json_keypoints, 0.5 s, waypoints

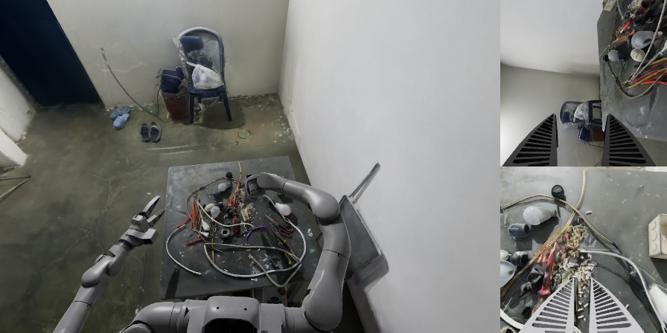R 614 -26 113, 34 7 -94, 25 -97 1, 22. L 508 411 221, 94 -27 -22, -25 -6 -97, 79. Camera -83 -39 1281, 63 1 -78, 4 -100 1
{"right": {"points": [574.0, -34.6, 225.7, 609.2, -5.3, 112.8, 619.7, -45.9, 113.3]}, "left": {"points": [395.8, 443.3, 248.2, 495.9, 407.8, 173.6, 520.3, 413.7, 269.4]}}

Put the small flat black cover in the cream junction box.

{"right": {"points": [510.6, 68.2, 206.5, 526.5, 95.8, 88.8, 539.8, 54.4, 88.9]}, "left": {"points": [395.6, 443.4, 248.1, 495.6, 407.8, 172.9, 520.4, 413.8, 269.9]}}
